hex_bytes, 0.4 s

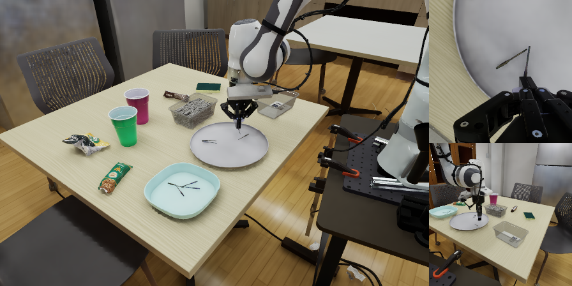R 80 541 879, -1 100 1, -99 -1 -16, 3. Camera 583, 0 58 82, 100 1 0

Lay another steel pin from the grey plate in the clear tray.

7FF8077EE800800800FFF
